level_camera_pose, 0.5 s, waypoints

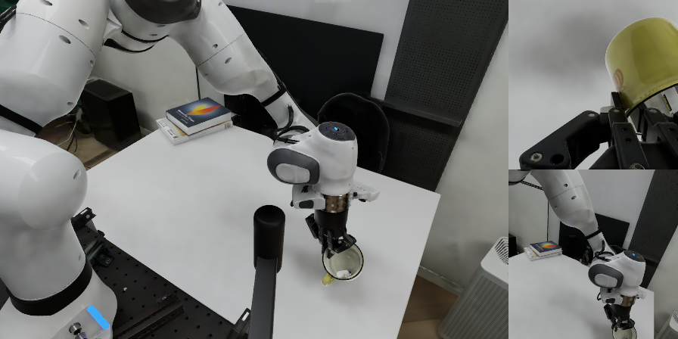R 185 673 549, 8 100 -3, 67 -8 -74, 10. Camera 809, 0 60 80, 100 0 0
R546668387508600497567492426010

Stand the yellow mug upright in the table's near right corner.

R545671367513589456575462445000
